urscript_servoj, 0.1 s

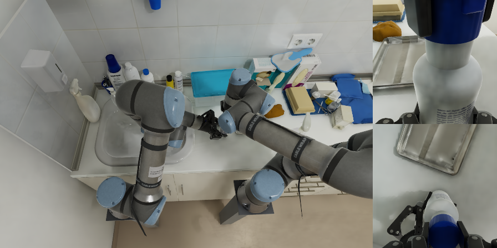R joints -52 -73 -131 -67 90 105, 345 -207 149, 0 0 -100, -92 -38 0, 37. L joints -111 -128 -129 14 33 58, 344 -213 34, -7 -87 -49, -100 8 0, 53. Camera -195 12 1015, 52 -1 -85, -4 -100 -1
servoj([-0.9129, -1.2675, -2.2821, -1.1609, 1.5754, 1.8293]) # right
rq_move(147) # right
servoj([-1.9438, -2.2381, -2.2436, 0.2423, 0.5795, 1.0176]) # left
rq_move(100) # left

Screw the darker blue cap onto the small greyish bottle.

servoj([-0.9128, -1.2727, -2.2897, -1.1484, 1.5754, 1.8289]) # right
rq_move(254) # right
rq_move(215) # left
